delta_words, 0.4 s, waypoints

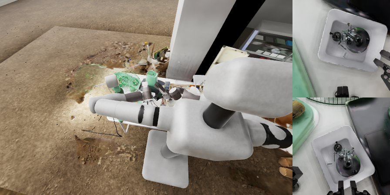R 82 846 558, -56 75 36, 57 3 82, 10. L 16 840 502, 8 94 33, 99 -12 12, 0. Camera 891, 0 84 55, 100 0 0

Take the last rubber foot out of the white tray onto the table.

R right 0 close 1 L left 2 up 6 away 95 tipaway 3 cw 15 tipleft 8
